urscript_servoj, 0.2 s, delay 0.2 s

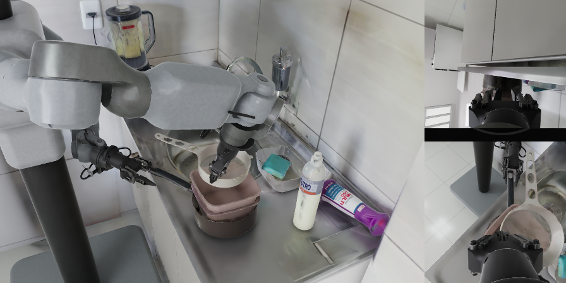R joints 79 26 -130 90 30 38 -73, 397 -356 181, -15 33 -93, 72 68 12, 5. L joints 24 -58 84 -100 148 27 43, 301 -148 46, 60 -79 -10, 79 61 -9, 47. Camera 112 -1018 838, 32 74 -59, 92 -40 0
servoj([1.3833, 0.4505, -2.2670, 1.5684, 0.5308, 0.6580, -1.2655]) # right
rq_move(241) # right
servoj([0.4116, -1.0203, 1.4687, -1.7540, 2.5918, 0.4718, 0.7512]) # left
rq_move(121) # left

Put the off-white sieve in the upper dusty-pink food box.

servoj([1.3897, 0.4323, -2.2756, 1.5555, 0.5193, 0.6862, -1.2782]) # right
rq_move(255) # right
rq_move(119) # left
